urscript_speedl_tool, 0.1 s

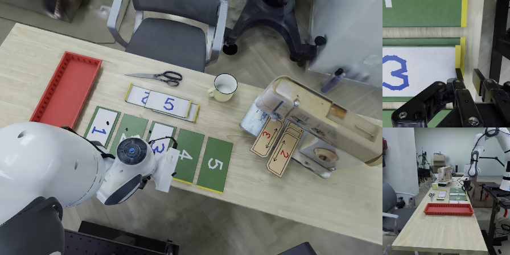R -104 885 130, 1 100 0, -26 0 -96, 22. Camera 910, 6 94 33, 100 -6 0

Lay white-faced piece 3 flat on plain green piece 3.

speedl(in_tool([0.000, 0.000, 0.000, 0.00, 0.00, 0.00]), a=5)
rq_move(192)
